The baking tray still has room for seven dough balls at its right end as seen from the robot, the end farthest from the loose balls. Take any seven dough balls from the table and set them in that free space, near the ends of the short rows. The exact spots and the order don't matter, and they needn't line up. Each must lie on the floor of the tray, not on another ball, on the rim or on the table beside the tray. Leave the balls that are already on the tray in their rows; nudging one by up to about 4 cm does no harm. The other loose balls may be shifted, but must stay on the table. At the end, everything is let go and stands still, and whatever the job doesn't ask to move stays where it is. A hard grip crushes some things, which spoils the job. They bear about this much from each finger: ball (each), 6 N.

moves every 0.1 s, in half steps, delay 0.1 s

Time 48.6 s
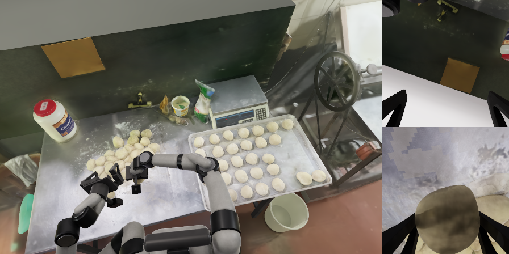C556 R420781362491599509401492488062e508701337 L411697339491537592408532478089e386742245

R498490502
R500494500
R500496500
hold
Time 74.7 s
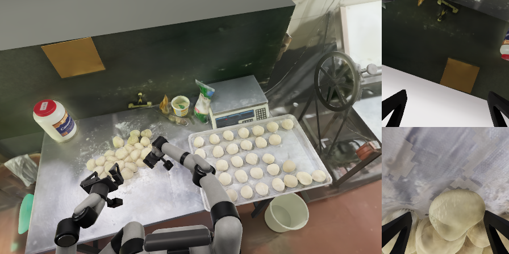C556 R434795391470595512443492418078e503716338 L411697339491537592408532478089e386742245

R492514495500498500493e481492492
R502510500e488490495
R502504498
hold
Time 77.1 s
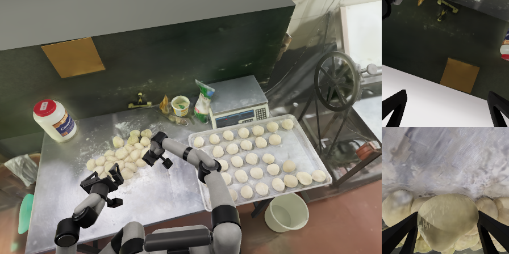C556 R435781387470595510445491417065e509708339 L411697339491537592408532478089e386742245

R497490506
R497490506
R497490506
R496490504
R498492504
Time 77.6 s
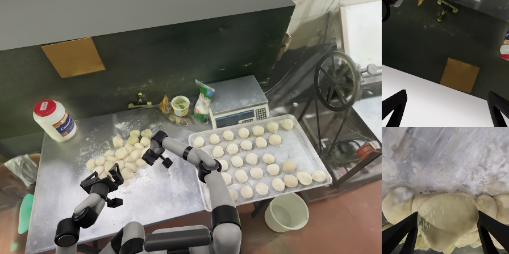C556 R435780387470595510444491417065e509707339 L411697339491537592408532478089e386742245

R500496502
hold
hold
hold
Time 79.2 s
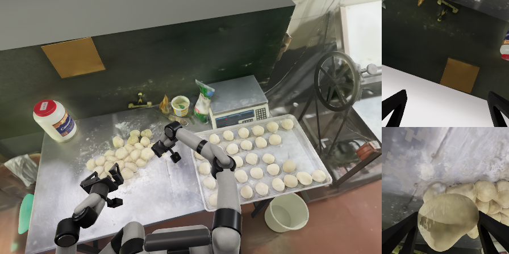C556 R452768395471594516428490432065e524700338 L411697339491537592408532478089e386742245

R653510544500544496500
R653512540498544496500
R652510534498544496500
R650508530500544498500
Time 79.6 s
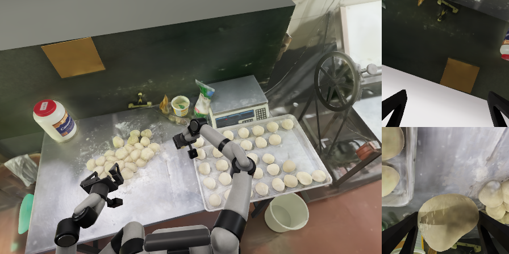C556 R477767404477594523412490454065e539696335 L411697339491537592408532478089e386742245

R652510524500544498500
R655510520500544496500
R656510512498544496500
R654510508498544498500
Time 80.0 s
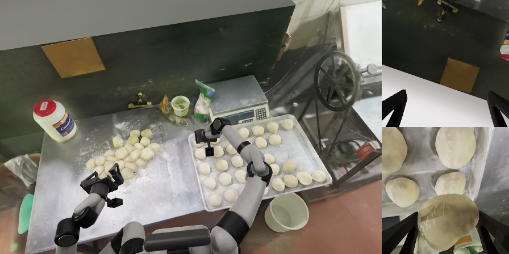C556 R509767410486594530401490487065e553692328 L411697339491537592408532478089e386742245

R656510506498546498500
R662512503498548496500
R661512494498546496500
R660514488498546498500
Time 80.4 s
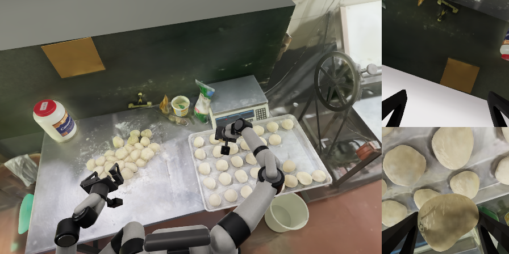C556 R537766412496594533402490517065e561690321 L411697339491537592408532478089e386742245

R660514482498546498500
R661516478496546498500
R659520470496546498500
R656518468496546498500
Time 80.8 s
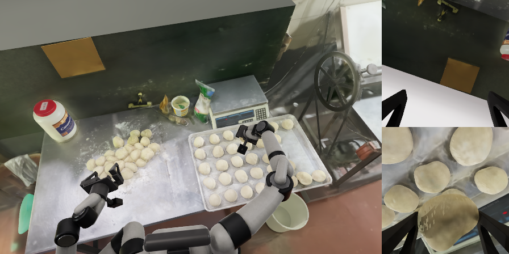C556 R567766411506594533412490546065e566689316 L411697339491537592408532478089e386742245

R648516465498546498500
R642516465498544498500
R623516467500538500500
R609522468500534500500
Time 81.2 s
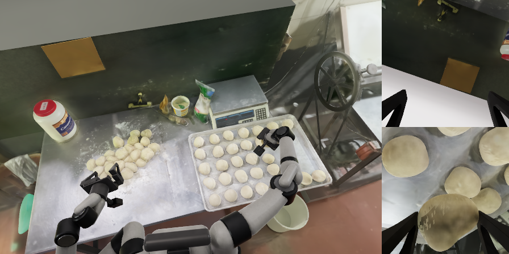C556 R595768405516595528430491570065e569691314 L411697339491537592408532478089e386742245

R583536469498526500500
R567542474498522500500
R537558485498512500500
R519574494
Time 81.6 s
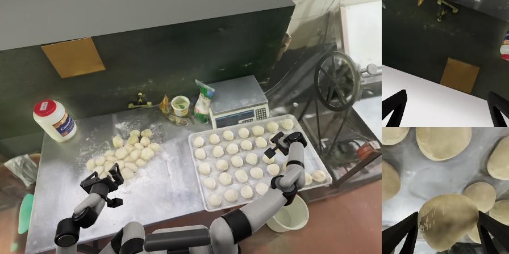C556 R612773400521595525443491582065e570695315 L411697339491537592408532478089e386742245

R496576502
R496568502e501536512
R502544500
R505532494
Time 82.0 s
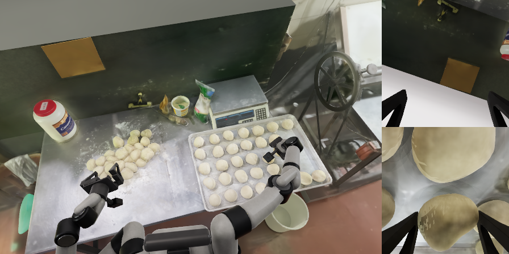C556 R612785400520595524444491582065e570701318 L411697339491537592408532478089e386742245

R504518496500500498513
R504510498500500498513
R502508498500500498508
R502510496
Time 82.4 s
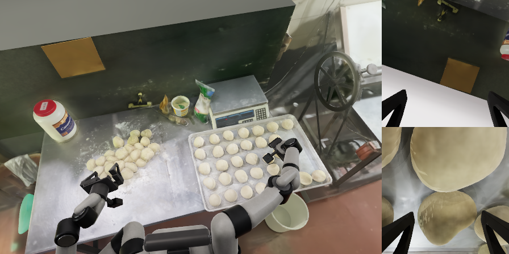C556 R612787400521595524445491583076e570703318 L411697339491537592408532478089e386742245

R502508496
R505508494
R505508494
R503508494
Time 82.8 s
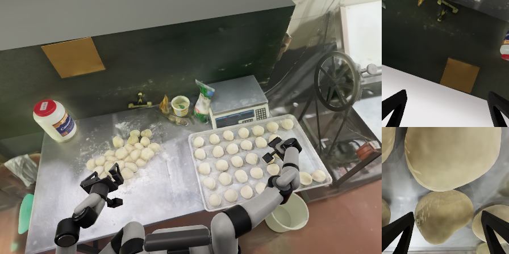C556 R612787401521595525444491583076e570703318 L411697339491537592408532478089e386742245

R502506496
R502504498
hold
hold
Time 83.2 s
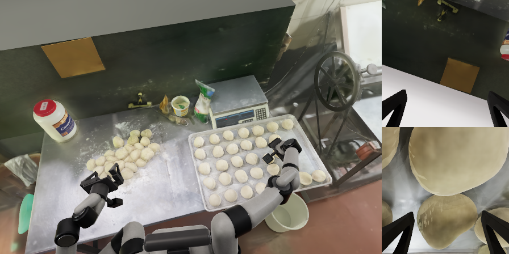C556 R612788400521595524444491583076e570703318 L411697339491537592408532478089e386742245

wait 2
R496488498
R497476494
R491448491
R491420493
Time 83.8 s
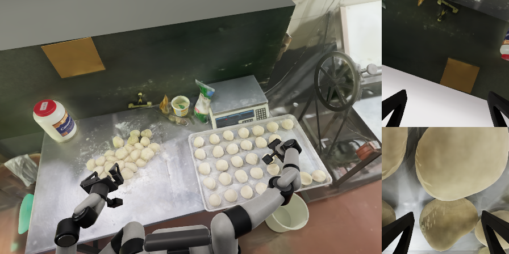C556 R611786399520595524444491582076e571701316 L411697339491537592408532478089e386742245

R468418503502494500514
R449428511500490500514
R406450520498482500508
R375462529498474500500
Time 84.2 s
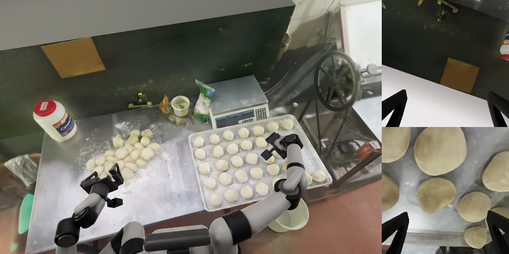C556 R603772400519595525440491579089e573692311 L411697339491537592408532478089e386742245

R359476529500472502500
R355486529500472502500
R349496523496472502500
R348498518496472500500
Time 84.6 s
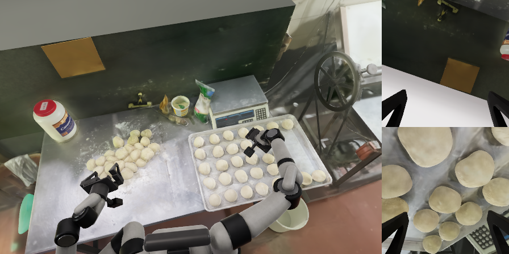C556 R576768405513595528426490566089e570688311 L411697339491537592408532478089e386742245

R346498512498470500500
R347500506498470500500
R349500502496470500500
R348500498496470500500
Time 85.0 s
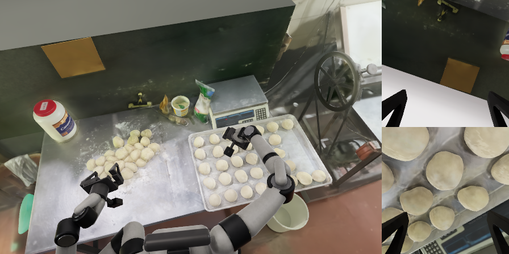C556 R546768408506595529414490550089e566687315 L411697339491537592408532478089e386742245

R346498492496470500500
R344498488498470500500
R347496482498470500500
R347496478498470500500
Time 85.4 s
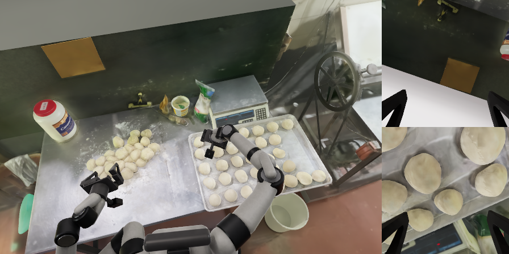C556 R516769406500596528405491531089e558688322 L411697339491537592408532478089e386742245

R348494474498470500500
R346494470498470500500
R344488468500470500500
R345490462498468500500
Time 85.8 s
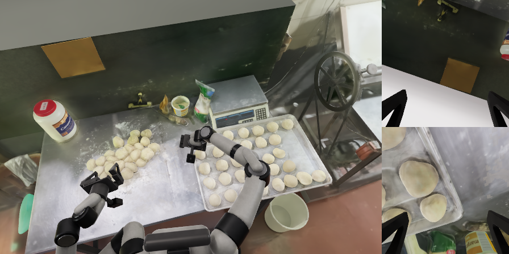C556 R487770400495597525401492512089e548690329 L411697339491537592408532478089e386742245

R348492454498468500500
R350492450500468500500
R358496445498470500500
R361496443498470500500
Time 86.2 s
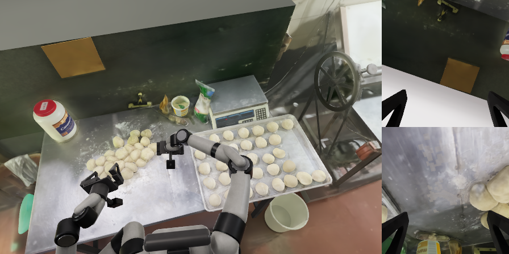C556 R461769392490597524401491492089e536693334 L411697339491537592408532478089e386742245

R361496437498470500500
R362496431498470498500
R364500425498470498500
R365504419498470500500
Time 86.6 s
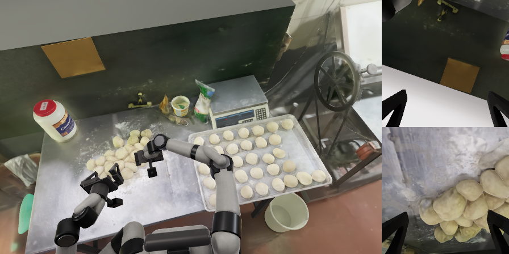C556 R431769378485597519405492470089e517697337 L411697339491537592408532478089e386742245

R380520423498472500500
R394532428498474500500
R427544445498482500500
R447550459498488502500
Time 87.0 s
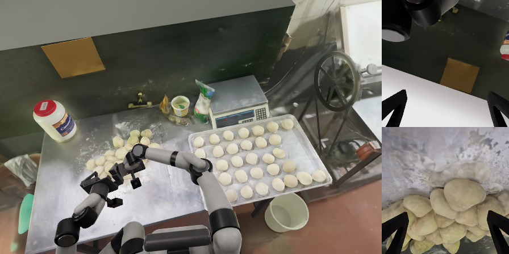C556 R410774365483597516412492454089e500703336 L411697339491537592408532478089e386742245

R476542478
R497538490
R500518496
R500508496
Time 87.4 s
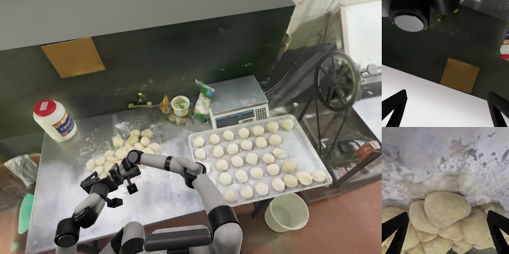C556 R405781362482597514413491451089e495707334 L411697339491537592408532478089e386742245

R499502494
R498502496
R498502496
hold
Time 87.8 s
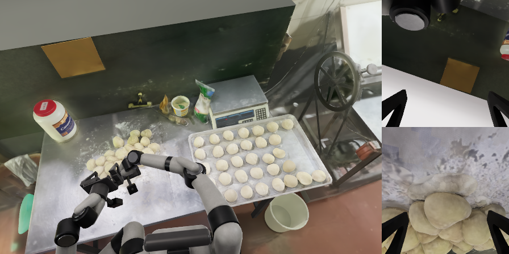C556 R404781361482597514413491451089e495707334 L411697339491537592408532478089e386742245

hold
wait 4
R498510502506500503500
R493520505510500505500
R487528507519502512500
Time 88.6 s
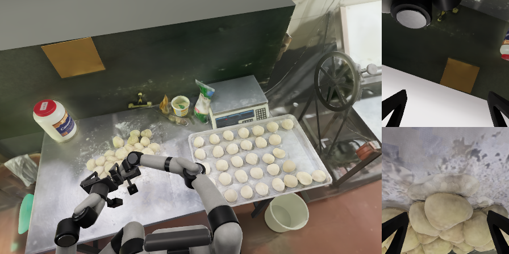C556 R404783362481597517414492450089e495708334 L411697339491537592408532478089e386742245

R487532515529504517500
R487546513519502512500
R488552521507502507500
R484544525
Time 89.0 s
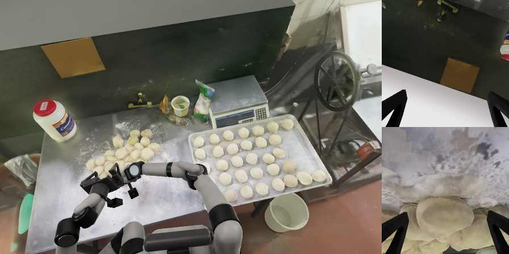C556 R402791365474591531414492450089e496712334 L411697339491537592408532478089e386742245

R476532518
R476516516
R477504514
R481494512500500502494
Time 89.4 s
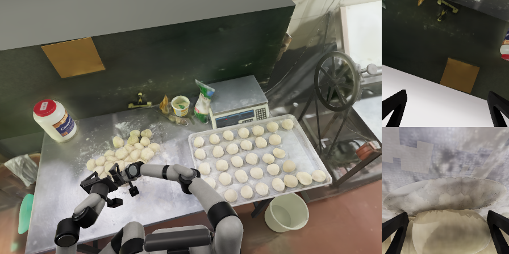C556 R399798370474591533414493450089e490716332 L411697339491537592408532478089e386742245

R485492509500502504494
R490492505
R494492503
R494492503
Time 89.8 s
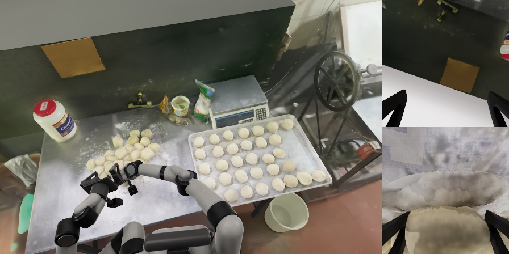C556 R398798371474591533414494450084e487716330 L411697339491537592408532478089e386742245

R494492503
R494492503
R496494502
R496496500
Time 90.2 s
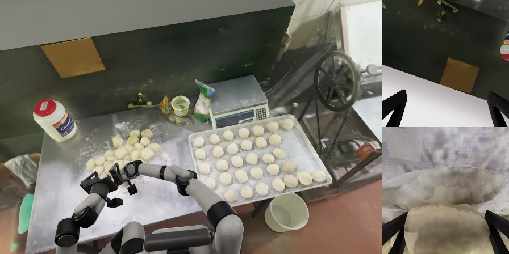C556 R397798372474591533413493451084e487716330 L411697339491537592408532478089e386742245

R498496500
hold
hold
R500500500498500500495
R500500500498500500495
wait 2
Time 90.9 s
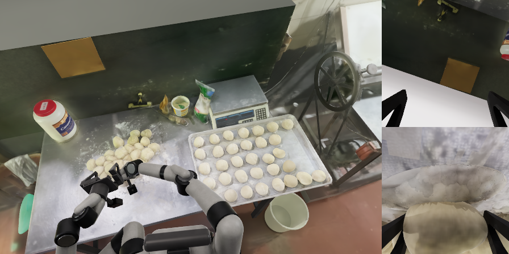C556 R397798372473591532413492451080e487716330 L411697339491537592408532478089e386742245

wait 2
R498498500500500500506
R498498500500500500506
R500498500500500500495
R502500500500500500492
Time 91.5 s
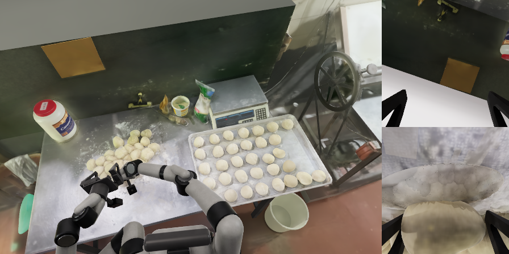C556 R397797371473591532413492451084e487716330 L411697339491537592408532478089e386742245

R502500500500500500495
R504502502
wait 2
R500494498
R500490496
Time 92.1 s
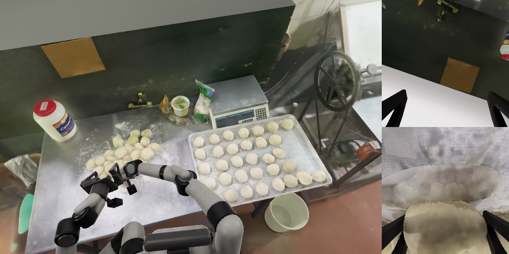C556 R397797371473591532413491451078e487716330 L411697339491537592408532478089e386742245

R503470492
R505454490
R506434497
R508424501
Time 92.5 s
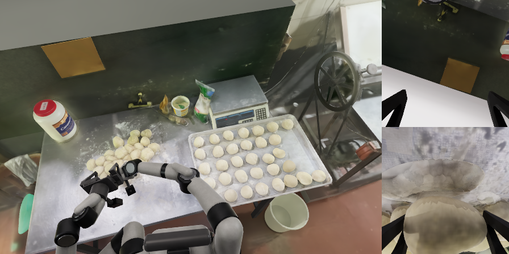C556 R396791368472591530414490449078e490713332 L411697339491537592408532478089e386742245

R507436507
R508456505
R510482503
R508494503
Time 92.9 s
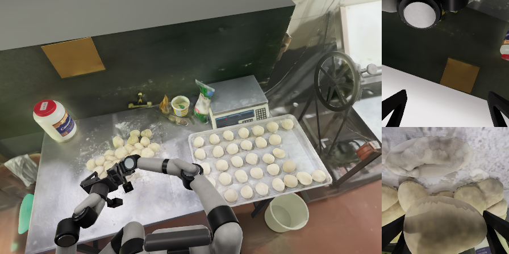C556 R396779368472591531414490450078e493707333 L411697339491537592408532478089e386742245

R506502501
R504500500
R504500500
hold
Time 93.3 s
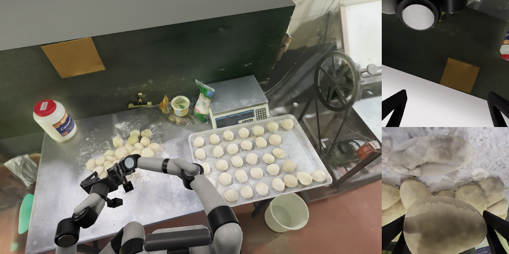C556 R397779369472591531414491450078e493707333 L411697339491537592408532478089e386742245

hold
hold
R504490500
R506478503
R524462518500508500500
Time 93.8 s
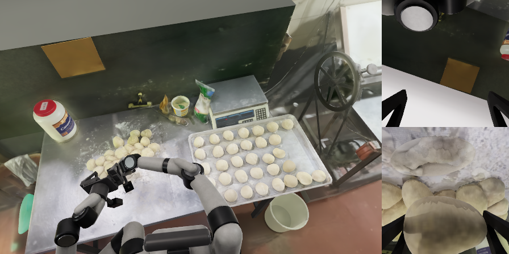C556 R397778369473591531414491451078e494706334 L411697339491537592408532478089e386742245

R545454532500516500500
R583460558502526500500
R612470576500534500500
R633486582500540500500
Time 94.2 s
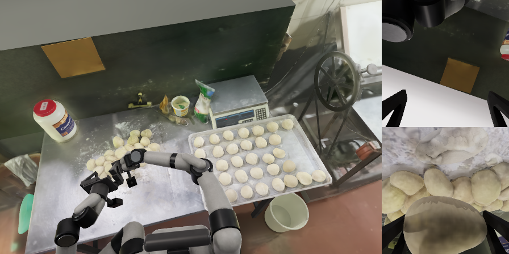C556 R405770372475591533410490458078e501702336 L411697339491537592408532478089e386742245

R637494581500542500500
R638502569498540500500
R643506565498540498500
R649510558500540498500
